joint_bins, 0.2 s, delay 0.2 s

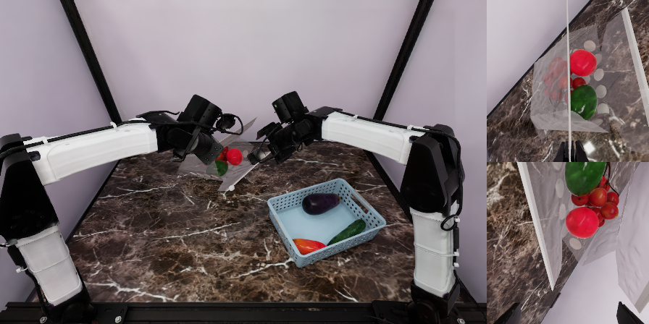R joints 42 116 104 -35 0 -97, 439 -60 195, 54 42 -73, 51 52 68, 76. L joints -45 101 92 -37 -25 13, 391 112 237, 74 -14 -66, -54 -71 -45, 1. Camera -180 8 658, 77 1 -64, 0 -100 -1

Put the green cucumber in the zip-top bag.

127 122 124 108 132 130 193 128 128 128 128 128 128 0
